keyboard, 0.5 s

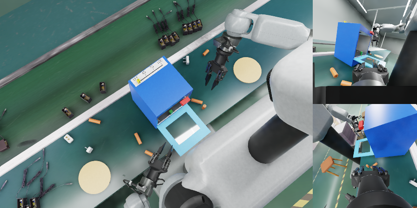R 258 1085 410, -21 80 -57, -62 34 71, 36. L 67 1157 144, 45 12 88, 87 -26 -41, 35. Camera 1242, 1 96 28, 100 -1 0

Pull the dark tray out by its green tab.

L> d12 r11 w64 k5 q7 j8
